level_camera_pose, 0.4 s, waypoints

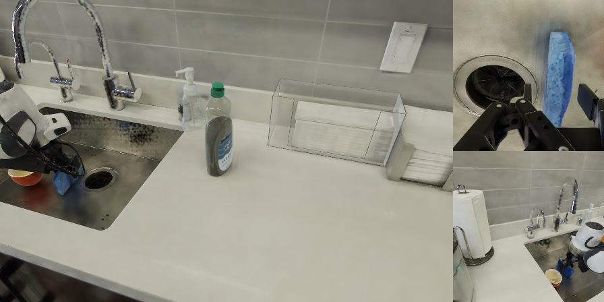R -507 623 707, 5 97 24, -98 0 18, 55. Camera 494, 0 60 80, 100 1 0
R373656427505597524402500518055

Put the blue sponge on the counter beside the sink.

R373655427505597524402500518055
